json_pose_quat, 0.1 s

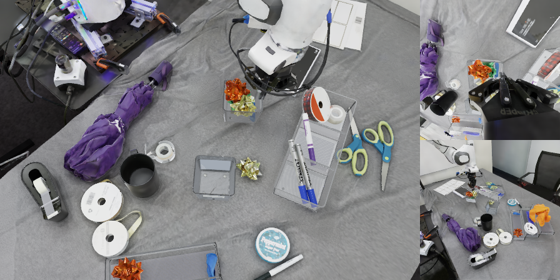R 591 39 120, -11 -9 -99, 78 61 -15, 3. Camera 832 -431 847, -31 34 -89, 75 66 0
{"arm": {"position": [0.591, 0.039, 0.120], "rotation": [0.031, -0.437, -0.896, 0.066], "gripper": 0.003}}

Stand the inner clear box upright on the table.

{"arm": {"position": [0.588, 0.043, 0.100], "rotation": [0.030, -0.440, -0.896, 0.057], "gripper": 0.000}}
